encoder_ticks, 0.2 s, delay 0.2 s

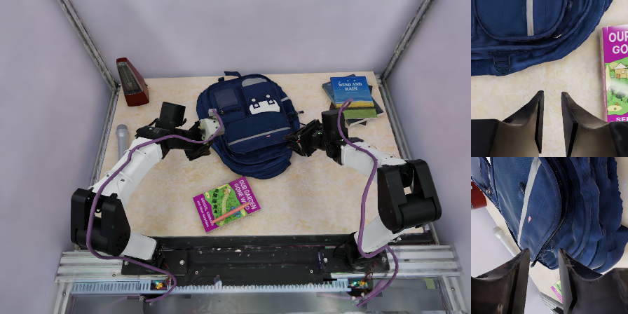R joints 12 91 49 -1 -19 71, 378 -136 106, 59 47 -65, -51 -41 -76, 29. L joints -17 83 64 -35 31 46, 324 139 159, 31 -64 -70, -94 -33 -11, 18. Camera -156 22 978, 48 3 -88, -1 -100 -4
2186,3086,2606,2039,1829,2860,29,1853,2998,2780,1646,2404,2573,18

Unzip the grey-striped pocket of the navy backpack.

2186,3086,2606,2039,1829,2860,30,1854,2982,2770,1638,2400,2591,19
